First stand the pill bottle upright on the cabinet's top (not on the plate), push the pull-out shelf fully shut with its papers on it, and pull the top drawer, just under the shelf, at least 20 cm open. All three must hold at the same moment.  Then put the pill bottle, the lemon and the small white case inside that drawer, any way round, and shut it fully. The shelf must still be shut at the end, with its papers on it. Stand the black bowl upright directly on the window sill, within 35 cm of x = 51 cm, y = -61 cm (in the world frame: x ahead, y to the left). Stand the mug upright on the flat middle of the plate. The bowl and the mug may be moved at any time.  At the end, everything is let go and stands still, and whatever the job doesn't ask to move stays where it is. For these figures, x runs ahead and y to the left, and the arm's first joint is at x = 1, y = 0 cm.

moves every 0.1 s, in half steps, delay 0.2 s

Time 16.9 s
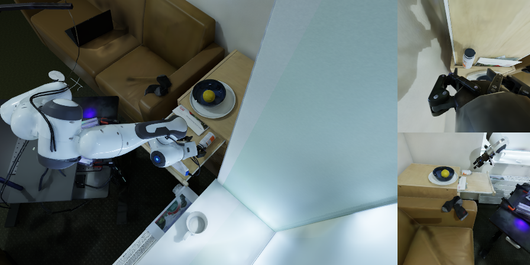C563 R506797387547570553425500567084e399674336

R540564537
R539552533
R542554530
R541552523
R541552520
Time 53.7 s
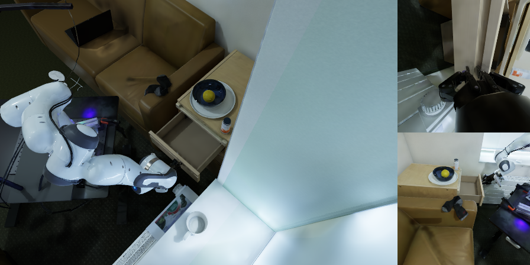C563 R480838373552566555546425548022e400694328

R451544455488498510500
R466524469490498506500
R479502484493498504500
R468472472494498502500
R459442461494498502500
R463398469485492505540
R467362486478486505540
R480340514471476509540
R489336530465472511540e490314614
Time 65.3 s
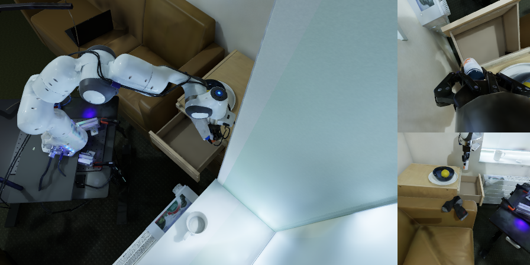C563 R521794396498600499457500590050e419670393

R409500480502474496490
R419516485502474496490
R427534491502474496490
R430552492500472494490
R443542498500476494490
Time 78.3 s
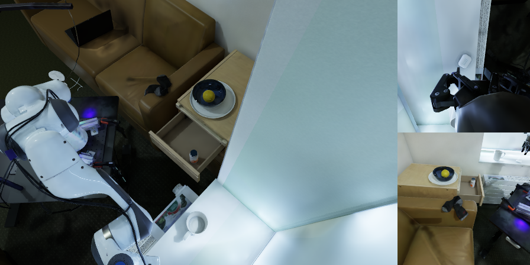C563 R450776245497600498428499569072e389663336

R511516485503496492500
R510514487503496495500
R508512491
R510506497
R508502501
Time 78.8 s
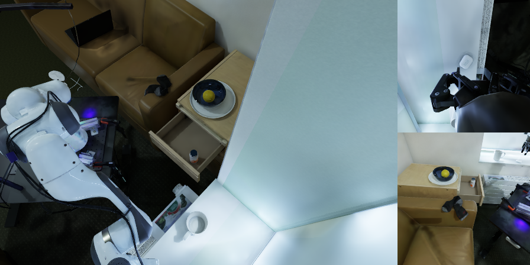C563 R451778243499600499427500569072e389665335

R505496503
R501496504
R498496504
R495498504
R495498504
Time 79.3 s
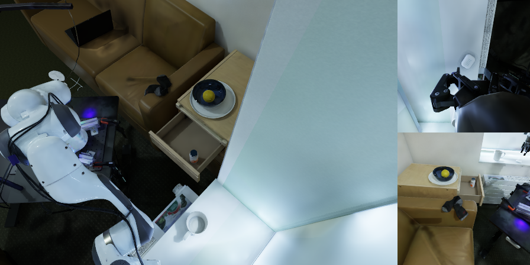C563 R452779242500600500427500568072e389666333

R495498504
R497498503
R497496503
R497496503
R497496503
R497496503
R497496503
R497498503
R497498503
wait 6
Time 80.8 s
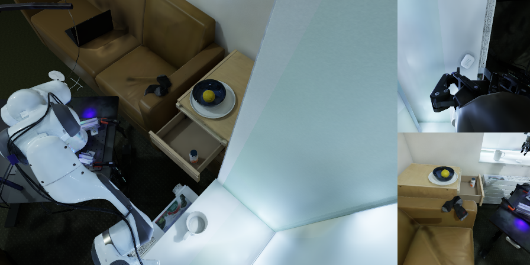C563 R452778243500600500427500568072e389666334

hold
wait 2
R502502496499512498500
R502504496499526498500
R503506495499540498500
R503510495499548498500
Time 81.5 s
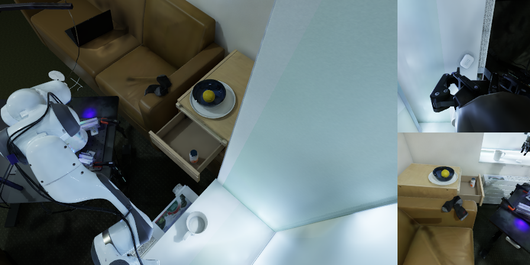C563 R451778243500600500428500570072e389666334

R503512492497552500500
R504514489497552500500
R507518489497552500500
R510522487496554501500
R510542487496544501500
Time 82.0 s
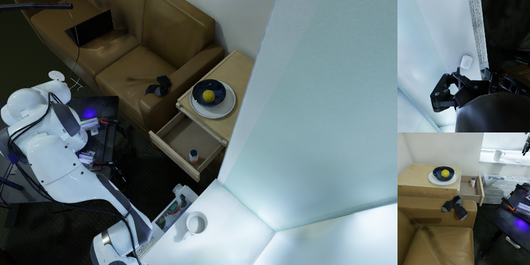C563 R451779243500600501451499587072e390666334

R511560485496534501500
R513576484496522501500
R511580482496514501500
R513574481494508500500
R516554479494504500500
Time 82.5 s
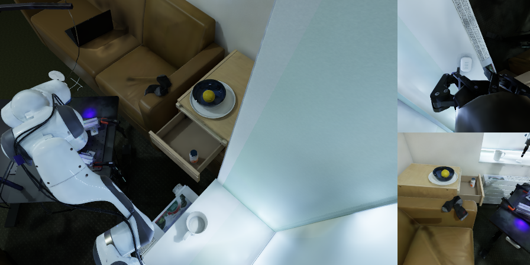C563 R450785244500600502472498596072e391668334

R516544479494504500500
R517538477494502500500
R517536477494502500500
R517536477493502501500
R517536477494502500500
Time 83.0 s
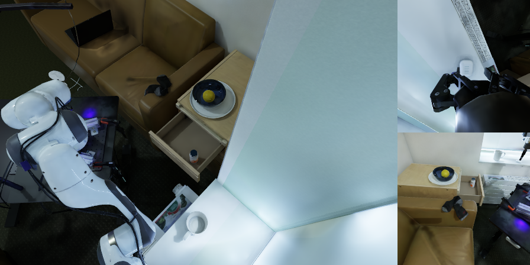C563 R450793244500600503474497596072e393672332

R519536476494502500500
R519536476493502498500
R519532476493502498500
R517526477494502500500
R516520479494502500500
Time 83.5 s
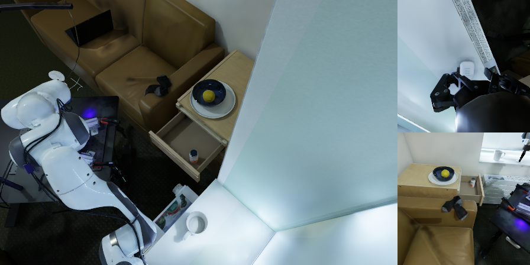C563 R450797244500600502474498596072e394674331

R519516479494502500500
R517514480494502500500
R517514480494502500500
R513514481
R510512487496502501460
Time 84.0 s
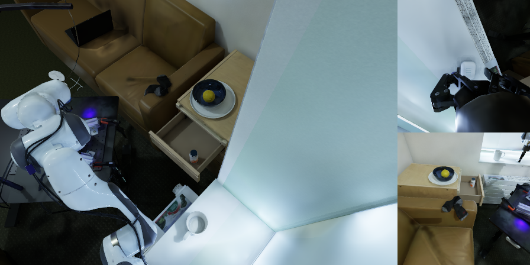C563 R451798244500600502474498597072e394676331

R505508490497500500460
R502502496498500501460
R499498498500500500460
R497496500500500500460
R497496503500500500460
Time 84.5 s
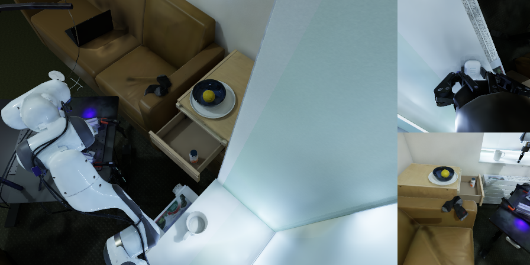C563 R452800241500600499474500597047e396679330

R497496503502500499460
R498496504502500499460
R498496504
R497496505
R497496505
R497496505
R495496504
R495498504
R497498505
R498498504
R500496506
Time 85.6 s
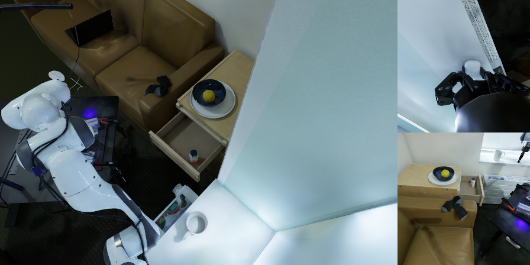C563 R452800241500600499475501597045e396679330

R501496504
R501498504
hold
hold
hold
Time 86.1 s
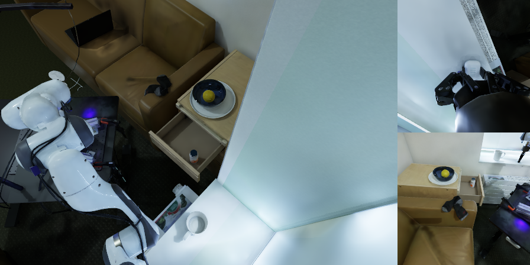C563 R452799241500600500475500597045e396678331

hold
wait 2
R498464520
R498428541
R503430568498496501490
R507442591
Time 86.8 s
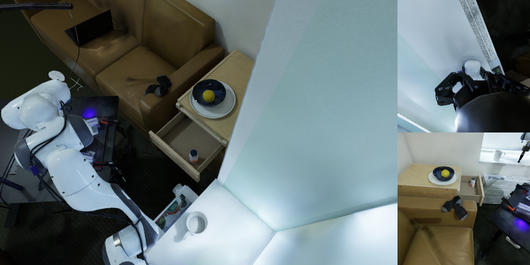C563 R452798242501600500474500597045e395676332

R510466607498494504490
R505486585498496504490
R502498582498496504490
R504504581
R507506586495498504490
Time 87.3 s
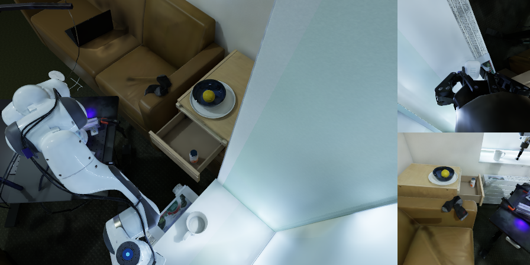C563 R456790257502600501470499595045e394664339

R507504570495498504490
R510502573495498504490
R510500576495498504490
R510502583495498504490
R507500567494498505490
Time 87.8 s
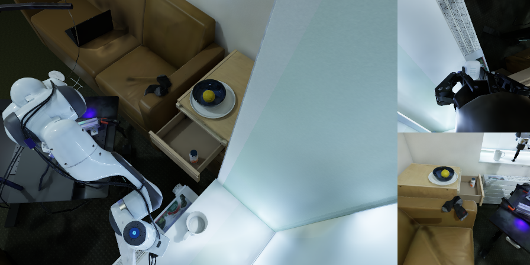C563 R458792272502600502466499594045e395659345

R509500569494498505490
R510500570494498505490
R512502579495496504490
R509500563495498504490
R512500566494498502490
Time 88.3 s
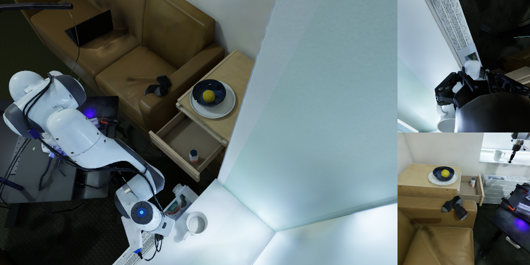C563 R462793287501600502463499593045e395655351

R513500568494498502490
R515502576494498502490
R512500563495498504490
R513500565494498502490
R516500568494498502490
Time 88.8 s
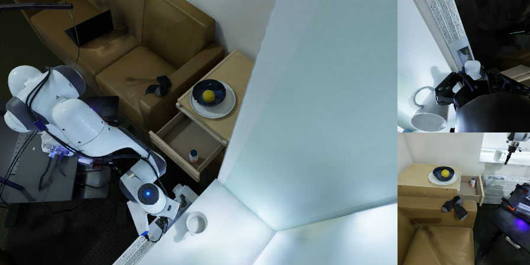C563 R465795302501600502459499591045e396652356

R518502577494496502490
R515502561494498502490
R515502564494498502490
R516502565494498502490
R520502575494498502490
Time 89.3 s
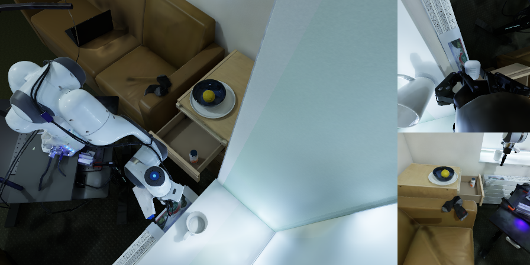C563 R468796317501600502455499589045e397650362

R518500561
R519502563496498501490
R519502565496498501490
R521504574496496501490
R518502558493498501490
